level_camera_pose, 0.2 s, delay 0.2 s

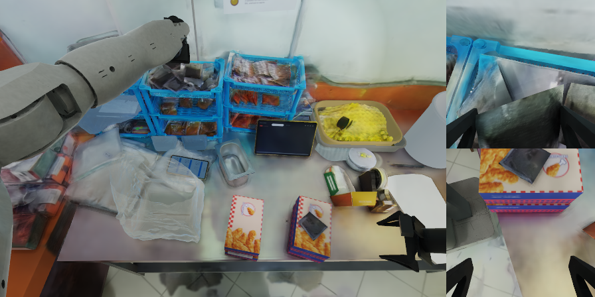R 454 660 150, -58 79 19, 30 -1 95, 90. L -192 469 736, -27 76 60, 96 18 20, 76. Base. Head 0 55. Camera 849, 0 82 58, 100 0 0
R614665287442579519530499595090 L452617434473576560596518520076 B500500500 E500500

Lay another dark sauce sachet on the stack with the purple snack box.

R614665288442579519530499595090 L457617431478576562598517514072
